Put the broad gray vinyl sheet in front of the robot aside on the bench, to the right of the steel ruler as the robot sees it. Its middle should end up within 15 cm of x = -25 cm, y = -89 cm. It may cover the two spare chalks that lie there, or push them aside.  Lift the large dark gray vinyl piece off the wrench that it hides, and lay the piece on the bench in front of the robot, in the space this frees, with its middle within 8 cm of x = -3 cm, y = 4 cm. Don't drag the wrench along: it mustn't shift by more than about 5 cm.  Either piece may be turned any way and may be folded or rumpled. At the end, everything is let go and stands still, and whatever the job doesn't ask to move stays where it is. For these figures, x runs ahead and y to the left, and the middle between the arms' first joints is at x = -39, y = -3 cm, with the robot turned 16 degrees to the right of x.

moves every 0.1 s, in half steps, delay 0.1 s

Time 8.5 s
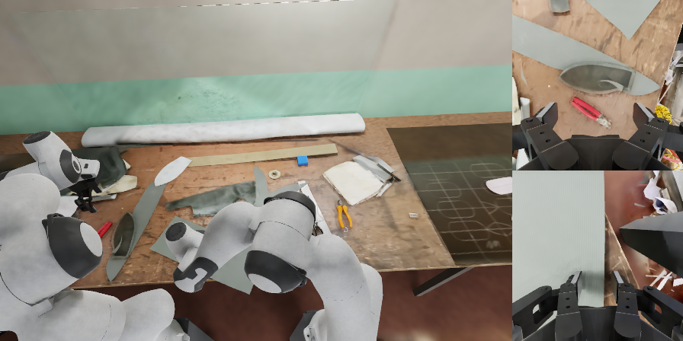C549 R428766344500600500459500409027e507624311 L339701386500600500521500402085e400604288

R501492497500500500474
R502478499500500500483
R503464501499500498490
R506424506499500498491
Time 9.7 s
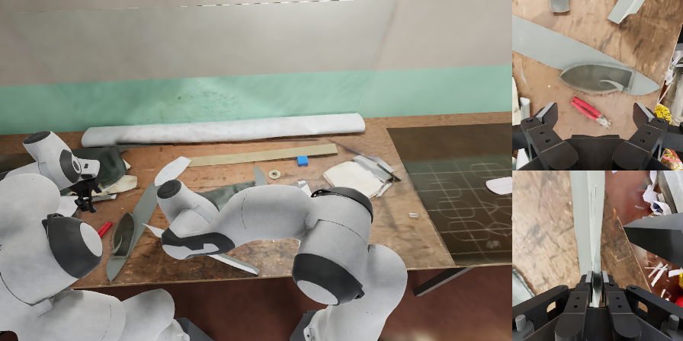C549 R434716357500600501458501409010e531609302 L339701386500600500521500402085e400604288

R517390533
R509434516
R503482501
R498514494
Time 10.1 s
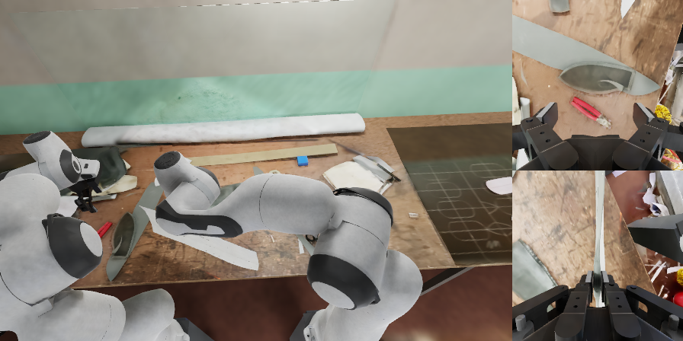C549 R436702361500600500458500409010e535607300 L339701386500600500521500402085e400604288

R497504499
R498492501
R499496498
hold
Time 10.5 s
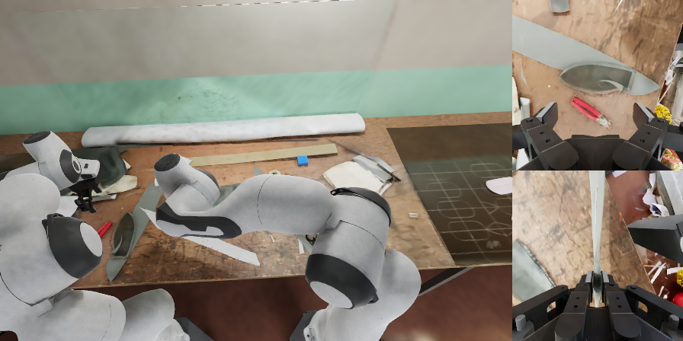C549 R436703361500600500458500409010e535607300 L339701386500600500521500402085e400604288

hold
hold
hold
hold
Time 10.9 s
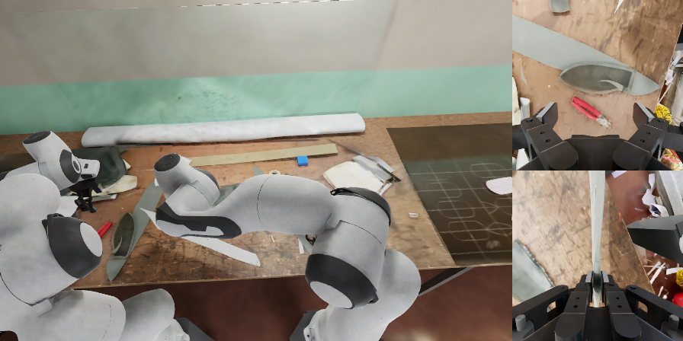C549 R436703361500600500459500409010e535607300 L339701386500600500521500402085e400604288

R502498506e499502503
R507498521e498502507
R515498541498498501491e495504512
R526498561497496499491e495504518
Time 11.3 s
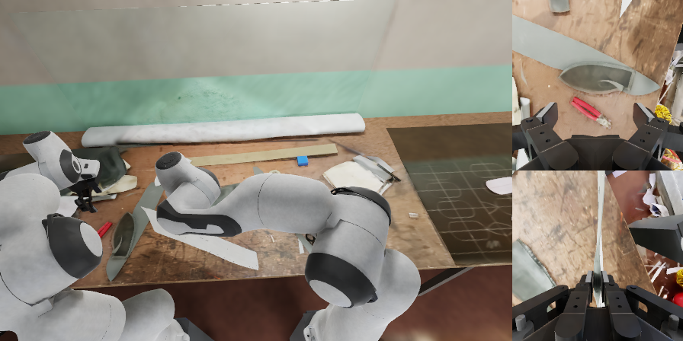C549 R437702365500600500459500409010e535608302 L339701386500600500521500402085e400604288

R533496578500496500491e495506523
R543494596500494500491e496506527
R557494608500492500491e498508532
R571496620500492500491e499510538
